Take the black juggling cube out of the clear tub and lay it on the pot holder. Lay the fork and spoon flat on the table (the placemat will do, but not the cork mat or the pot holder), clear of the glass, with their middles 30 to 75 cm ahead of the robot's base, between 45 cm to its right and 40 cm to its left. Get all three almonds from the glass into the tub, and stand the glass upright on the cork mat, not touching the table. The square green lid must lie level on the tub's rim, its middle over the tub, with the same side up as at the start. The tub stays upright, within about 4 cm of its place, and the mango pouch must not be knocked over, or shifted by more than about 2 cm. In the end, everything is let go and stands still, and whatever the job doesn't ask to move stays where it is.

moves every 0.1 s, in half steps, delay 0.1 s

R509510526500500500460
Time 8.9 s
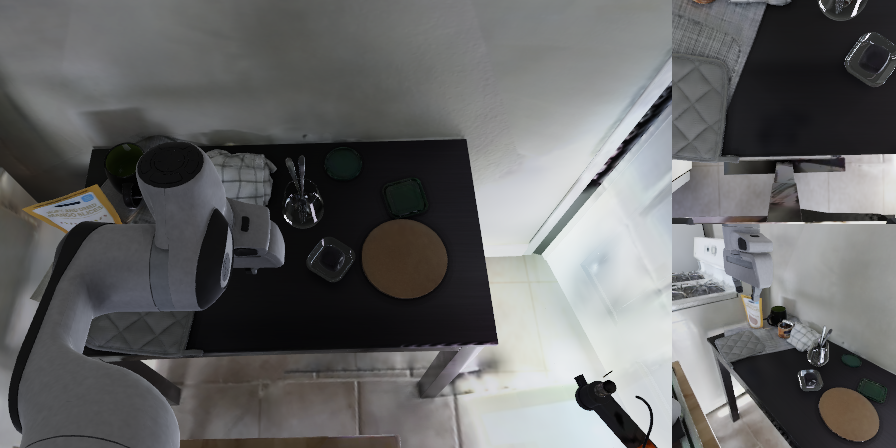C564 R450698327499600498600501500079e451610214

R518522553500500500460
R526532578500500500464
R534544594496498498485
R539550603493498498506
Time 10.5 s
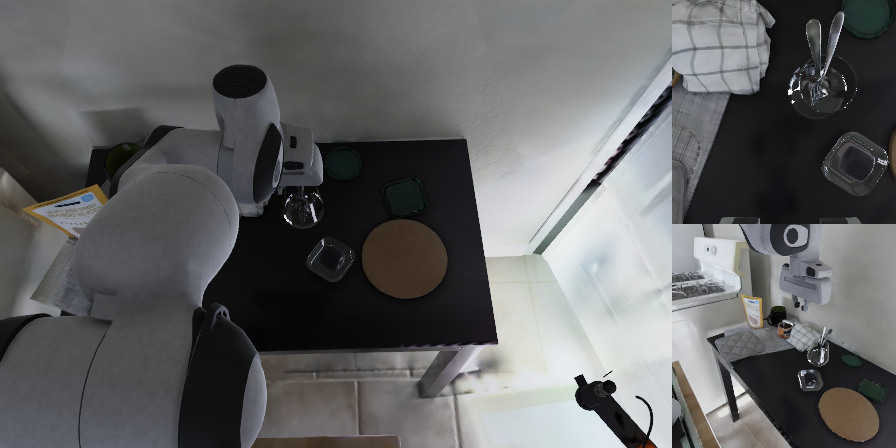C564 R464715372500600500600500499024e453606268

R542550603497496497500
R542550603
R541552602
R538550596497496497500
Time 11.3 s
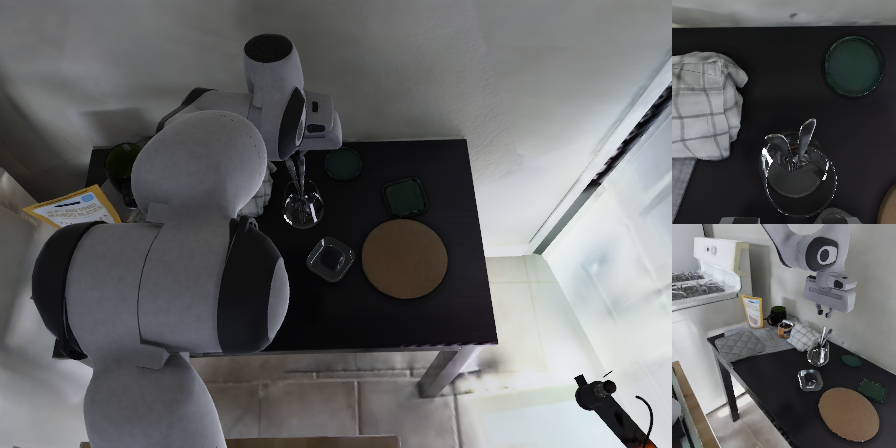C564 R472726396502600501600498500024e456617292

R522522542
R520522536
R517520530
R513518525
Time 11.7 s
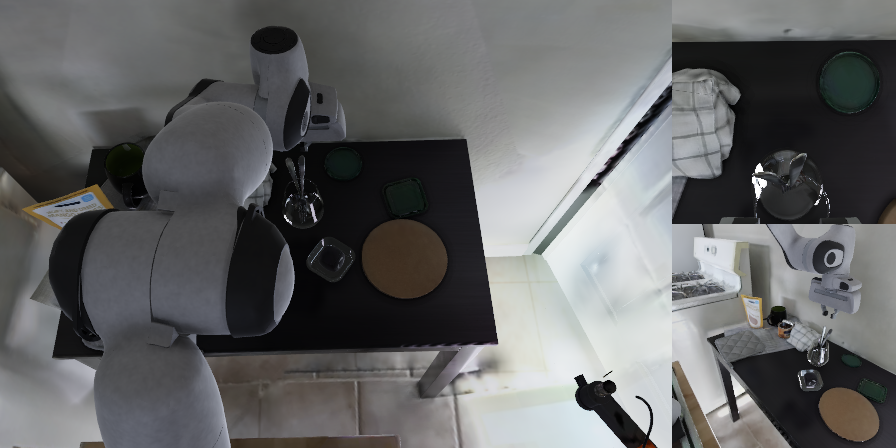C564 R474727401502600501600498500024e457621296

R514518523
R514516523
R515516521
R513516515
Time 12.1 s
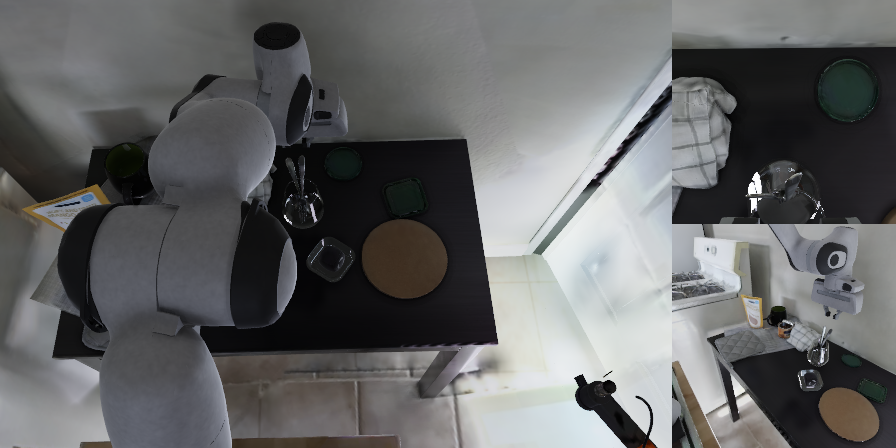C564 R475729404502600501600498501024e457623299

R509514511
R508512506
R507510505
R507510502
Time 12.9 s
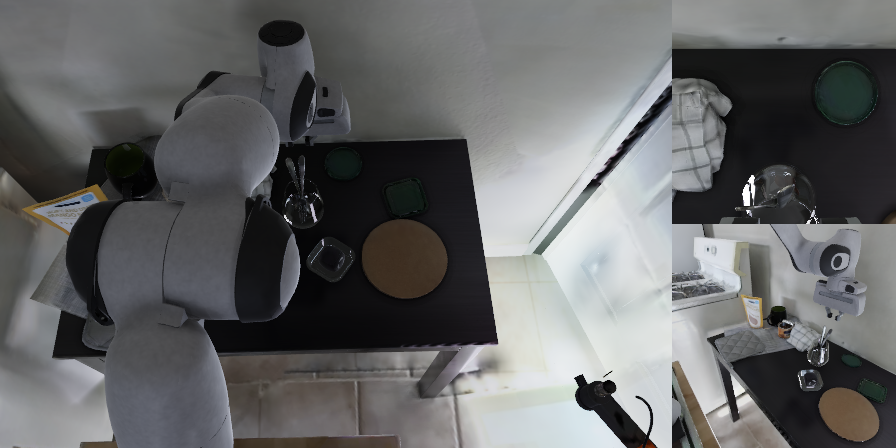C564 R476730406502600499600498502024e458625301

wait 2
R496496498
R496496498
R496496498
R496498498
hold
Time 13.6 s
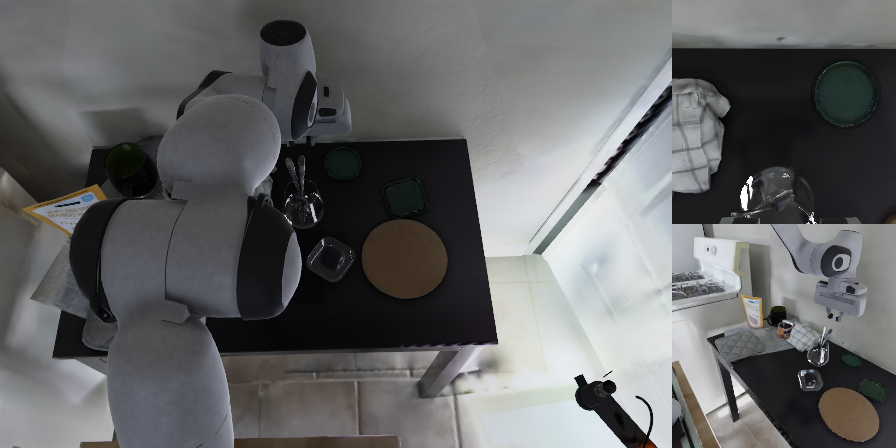C564 R476731406502600499600498502024e458626302

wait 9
R499518506516500500500
R498538517531498500500
R498560520538498499500
R500574513536498499500
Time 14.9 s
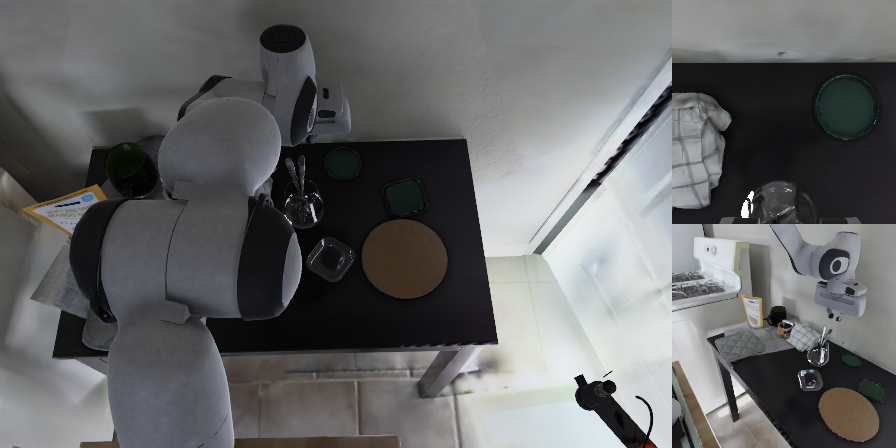C564 R476732409502600507600498501024e458626302

R501562507523498499500
R501558504514498498500
R503550503507496499500
R500544503506496501500
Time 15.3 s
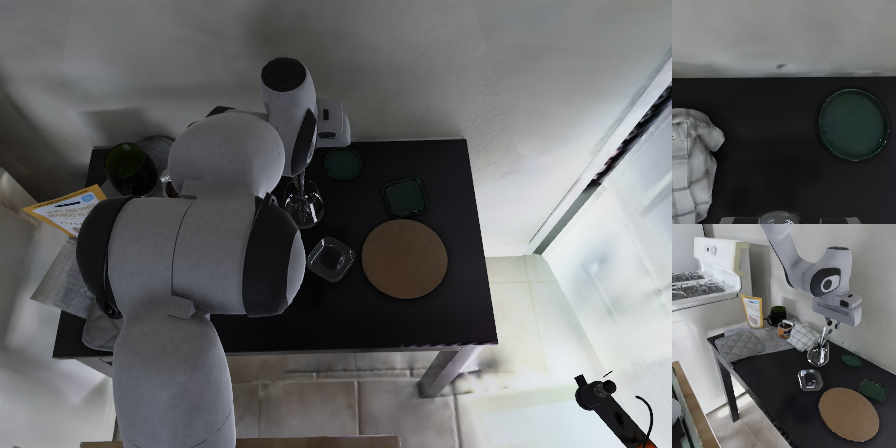C564 R476740409502598518600498501024e459627303

R501542502506496501500
R501534504
R502528499
R501522494
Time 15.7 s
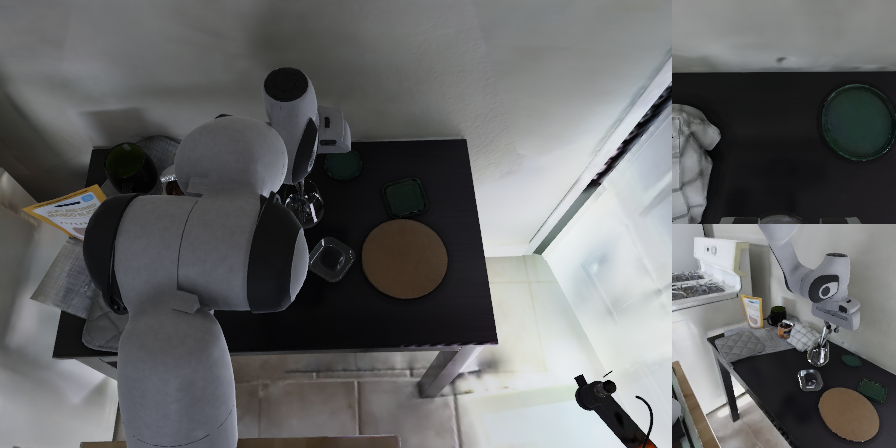C564 R476744408502598519600498501024e459628304

R499518490
R498518486
R498516486
R498512488
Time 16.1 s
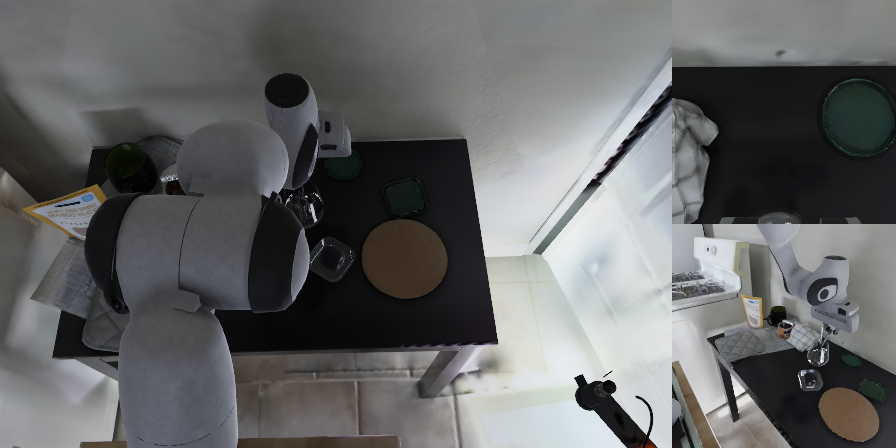C564 R476746407502598519600498501024e460629305

R498508491
R499504496
R497502497
hold
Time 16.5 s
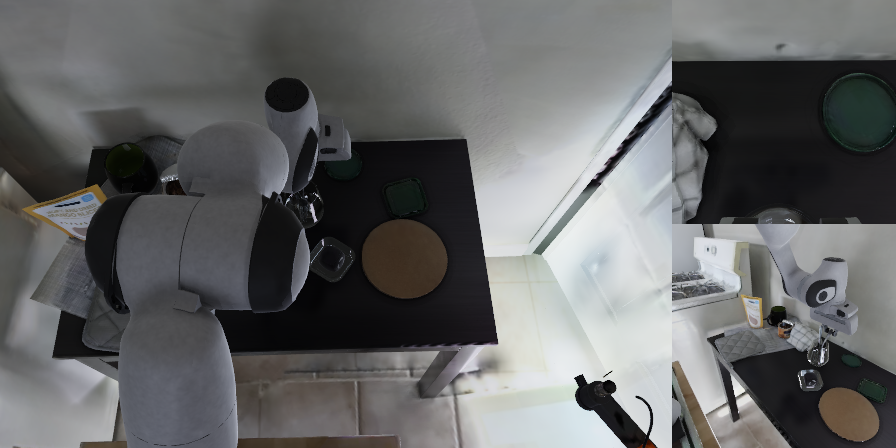C564 R476747406502598519600498501024e460629305

hold
R499502496
hold
hold
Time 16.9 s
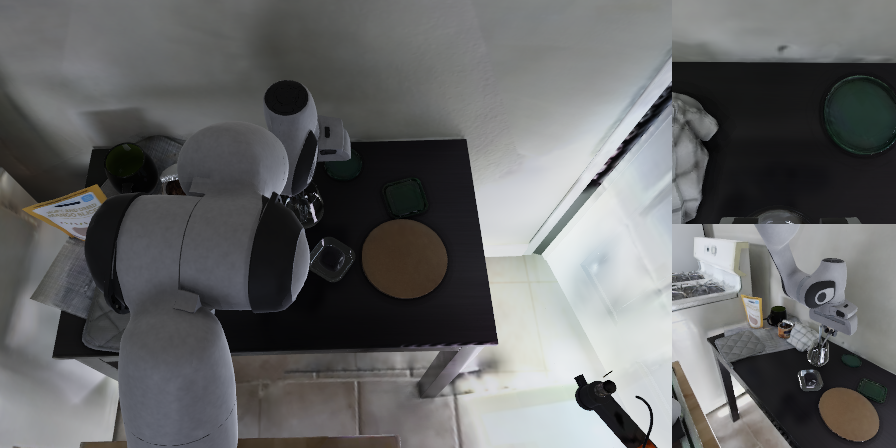C564 R476747406502598520600498502024e460629305

hold
hold
hold
hold
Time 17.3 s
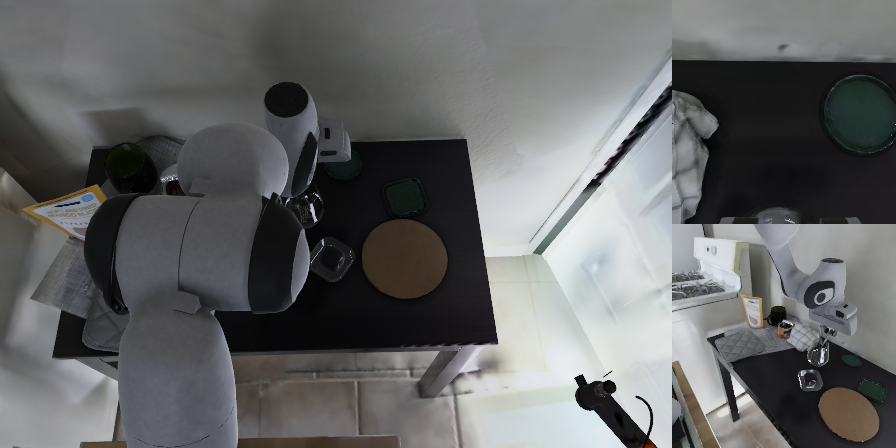C564 R476747405502598521600498502024e460628304

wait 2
R500502503500500500493
R499504506500500500493
R499504506500500500487
R499504506500500500491
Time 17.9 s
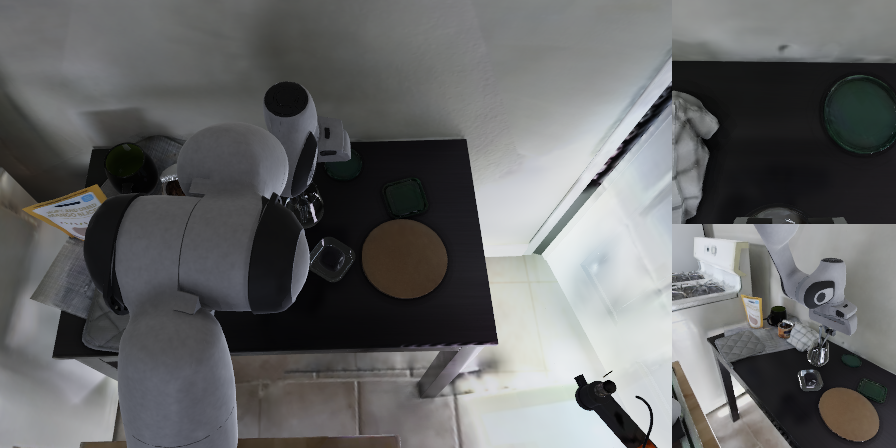C564 R476747405502598521600498502014e460628304

R501504507499500498494
R502504506499500498491
R501478507499500498495
R501452507499500498495
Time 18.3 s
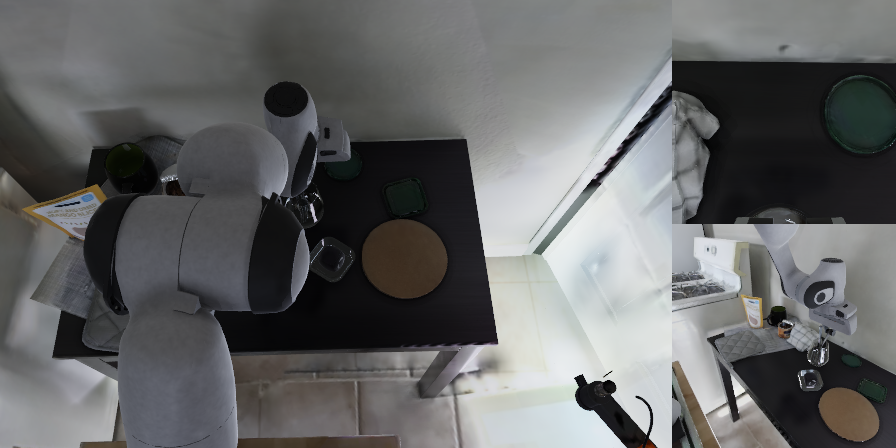C564 R476747405502598521600498502013e460628304

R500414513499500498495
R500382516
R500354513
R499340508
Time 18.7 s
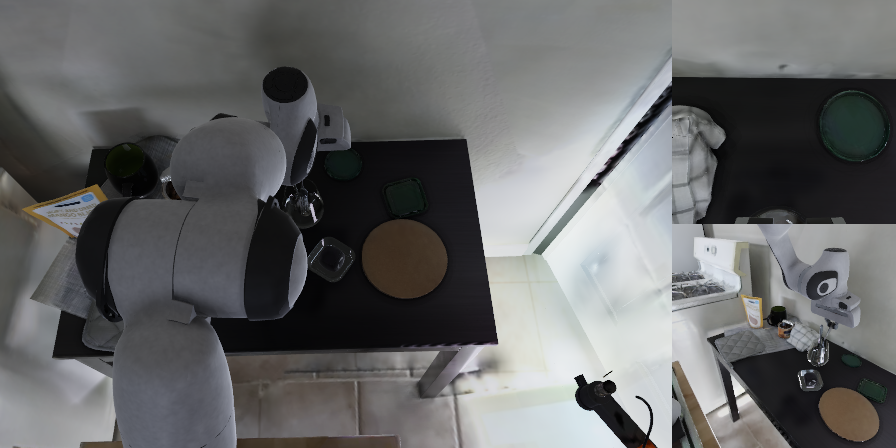C564 R476737408501598521600498503006e459625301

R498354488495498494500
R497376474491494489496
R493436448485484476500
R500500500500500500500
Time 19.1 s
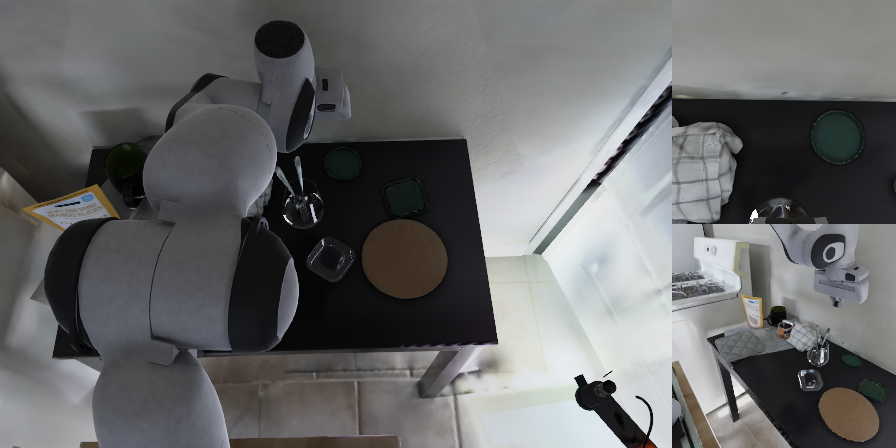C564 R476716408502598521600497505000e458618292

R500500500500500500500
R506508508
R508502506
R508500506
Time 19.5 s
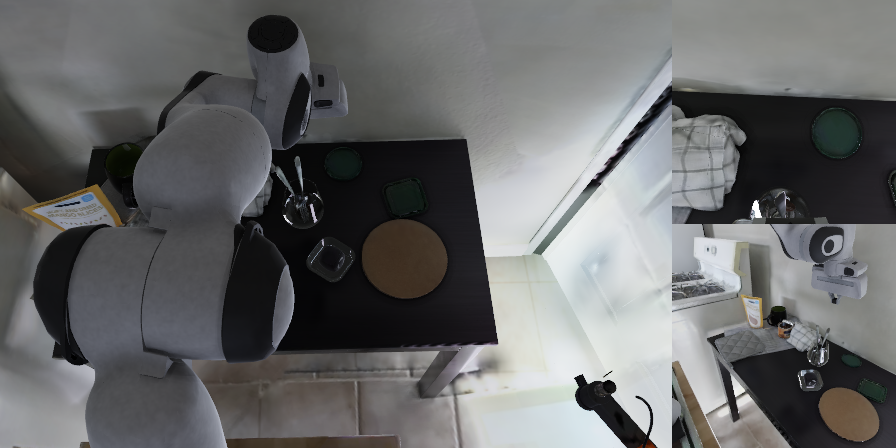C564 R474714406502598520600497506000e457616290

R508500506
R511518504497486505530
R515538503492472512530
R517550502488460520524
R517558504488456523500
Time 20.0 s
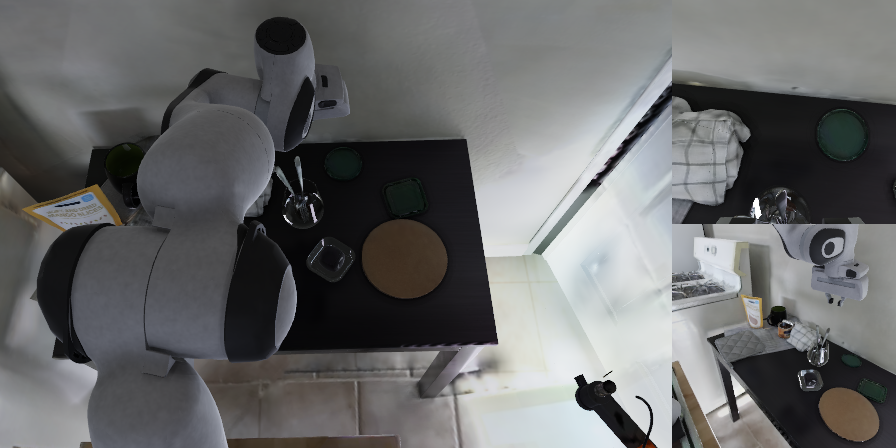C564 R475716406497598519599500515029e458617290

R515558508488454523500
R510552512488458523500
R505540512490466519500
R503532513493474516500
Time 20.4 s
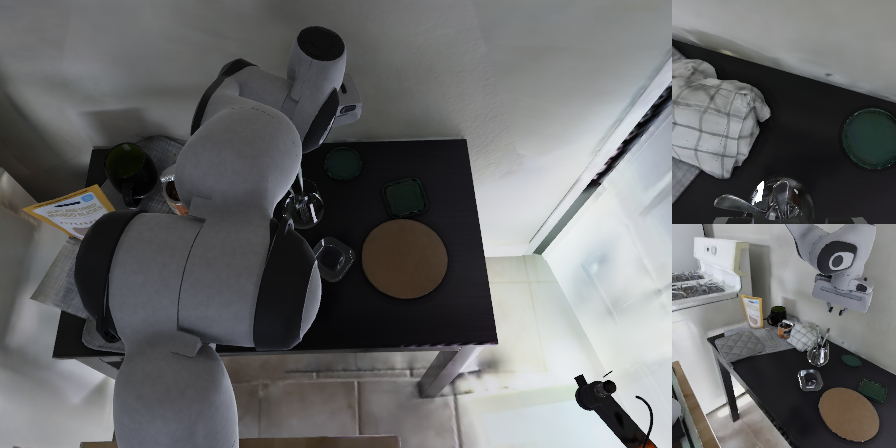C564 R478724404482598511592512536029e463620294

R500526513496480514500
R499522508497482513500
R501522507496484511500
R501522504496484511500
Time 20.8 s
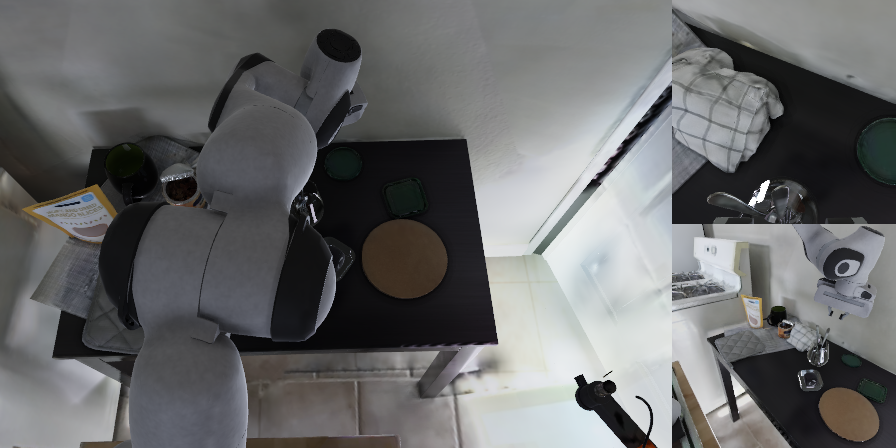C564 R478727405475597508587518546029e467623298

R504524505495486512500
R502518506495490509500
R502514506496494508500
R501508507497496505500
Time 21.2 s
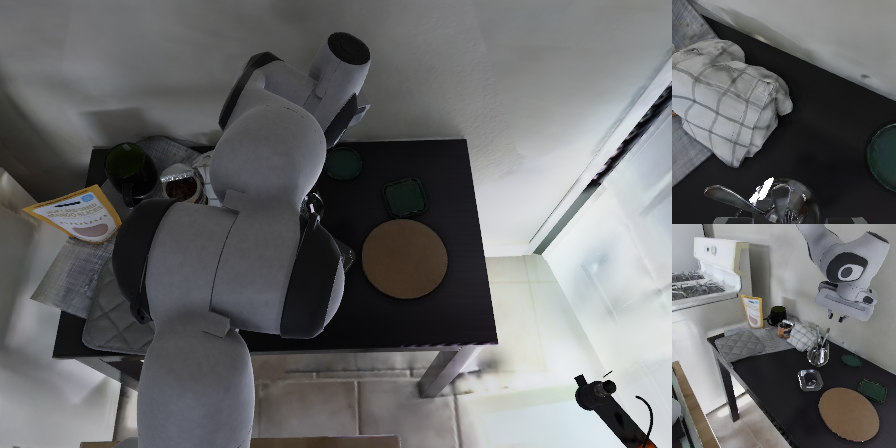C564 R479730405471596505583522552029e469625299

R498504507
R497504505
R498504504
R501504504
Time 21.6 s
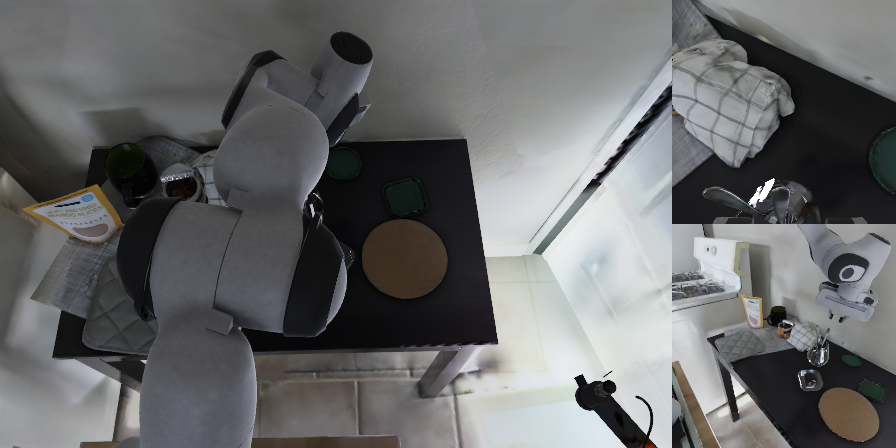C564 R478730405470595505582523553029e469626300

R503504503
R503504503
hold
hold
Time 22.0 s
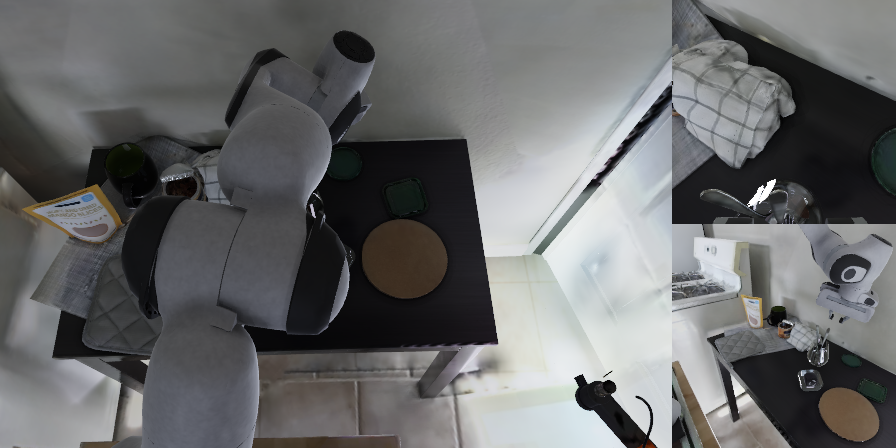C564 R479731406469595504581525553029e470627300

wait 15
R491524492
R483544489
R481548490
R479558494
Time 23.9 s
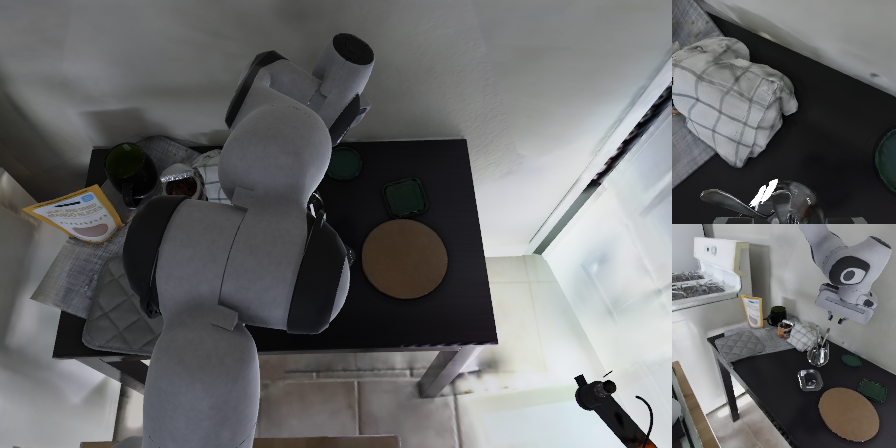C564 R478733405468595503581526553029e470627301

R480558498502502499500
R482556500
R484550503
R487544503
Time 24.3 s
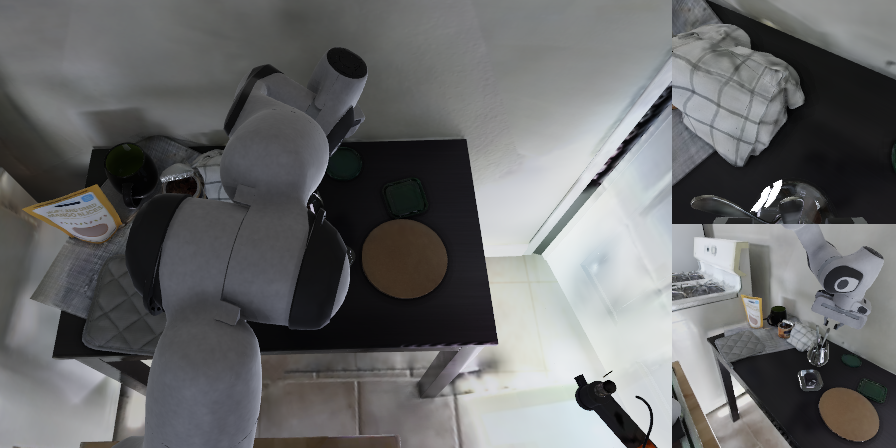C564 R475739403468595502581526552029e470629302

R488538505
R490536506
R490534506
R490534506
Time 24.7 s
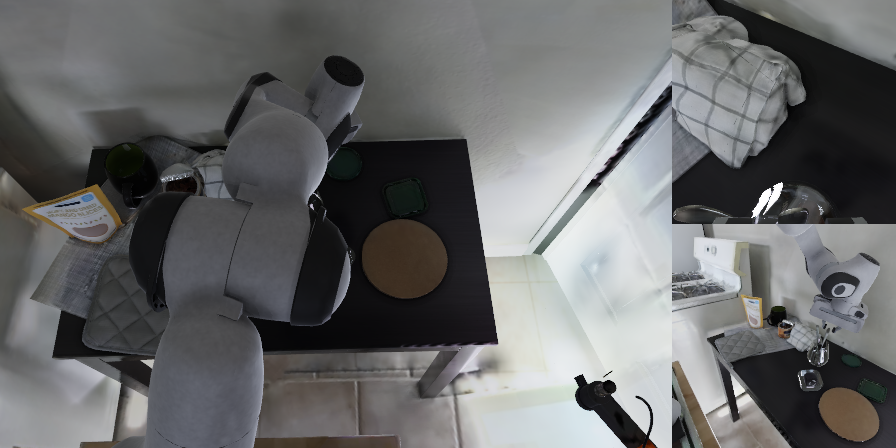C564 R475743403469595502581526552029e470630303

R488534505
R491528505
R491522505
R492518506
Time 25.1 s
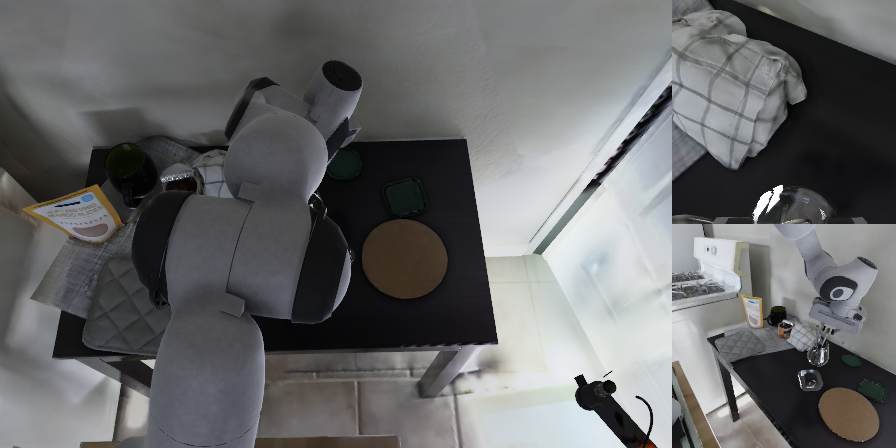C564 R474745403469595502581526552029e470631304

R495516507
R495514507
R495514507
R494514505
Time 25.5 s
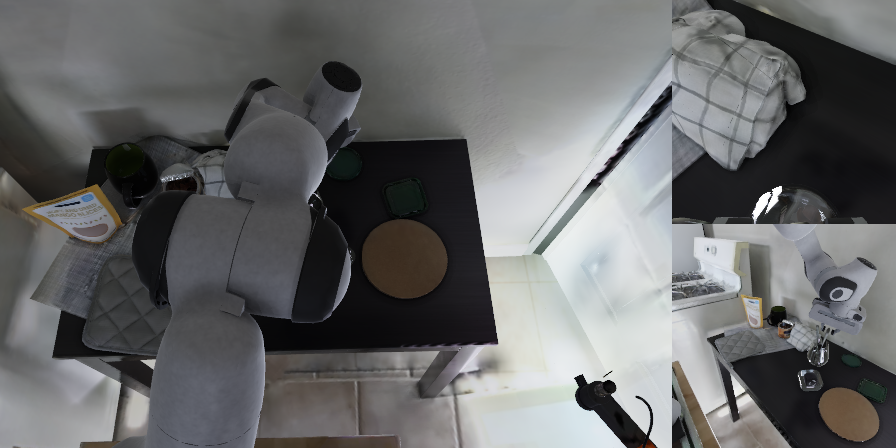C564 R474746403469595502581525552029e470631304

R495512504
R497506503
hold
R503498500
